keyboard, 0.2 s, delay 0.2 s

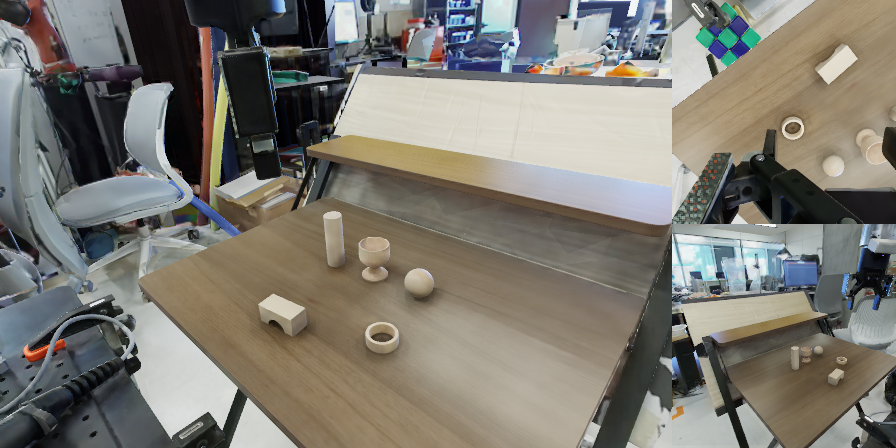R -73 103 360, 3 100 7, -19 -6 98, 78. Camera 355, -3 44 90, 100 7 0

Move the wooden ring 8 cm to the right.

> d14 f22 w2 e3 x1
